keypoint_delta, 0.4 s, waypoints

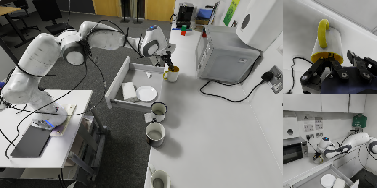R 229 555 773, 49 87 7, -22 5 98, 44. Camera 629, 0 74 68, 100 0 0

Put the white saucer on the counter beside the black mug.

R472426493493503505498500497
